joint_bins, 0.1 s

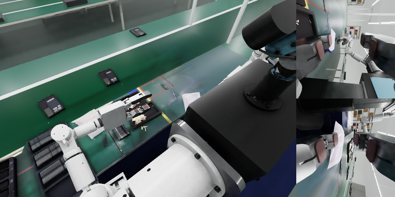R joints 108 -62 123 72 92 -129 1, 249 -396 71, 0 97 -26, 1 26 97, 58. L joints -98 -92 93 -102 -84 92 -23, 416 -1 166, -5 -100 -8, 0 -8 100, 101. Camera -24 318 832, 52 -38 -76, -59 -81 -1

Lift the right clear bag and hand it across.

126 126 132 115 120 131 113 141 128 128 128 128 128 128 128 251
